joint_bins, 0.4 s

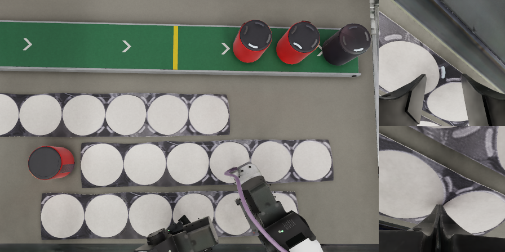R joints 29 77 36 -39 3 3, 166 -215 16, 14 5 -99, 45 -89 2, 0. L joints -68 105 67 -45 18 69, 109 -15 31, -25 -23 -94, -67 74 0, 52. Camera 303 -12 878, 10 -3 -99, 1 -100 3

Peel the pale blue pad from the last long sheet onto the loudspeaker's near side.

128 128 128 128 128 128 0 128 130 123 135 127 128 51
